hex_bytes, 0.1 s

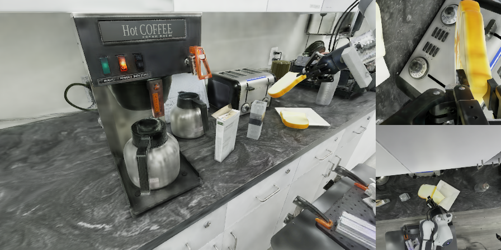R 446 201 720, -60 61 52, -66 -74 11, 18. Camera 426, -1 49 87, 100 3 0

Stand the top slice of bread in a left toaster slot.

7838E18078997E6760FF5
